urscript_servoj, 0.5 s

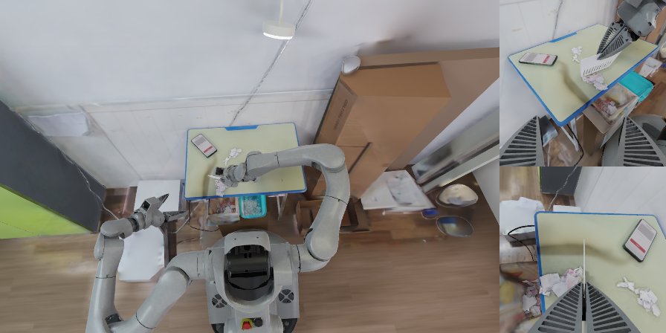R joints 55 -28 -105 -120 103 -51 -26, 464 114 100, 37 38 -85, 93 -21 31, 1. L joints 116 41 -76 -144 -46 45 -55, 319 324 150, 55 -50 -67, -67 -74 0, 119. Camera -139 -15 1327, 47 -1 -88, -6 -100 -2
servoj([0.9591, -0.4911, -1.8336, -2.0998, 1.7956, -0.8896, -0.4487]) # right
rq_move(252) # right
servoj([2.0300, 0.7158, -1.3323, -2.5055, -0.8106, 0.7940, -0.9646]) # left
rq_move(2) # left

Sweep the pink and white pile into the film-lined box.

servoj([1.0036, -0.4356, -1.8027, -1.9686, 1.5442, -0.9144, -0.0782]) # right
rq_move(255) # right
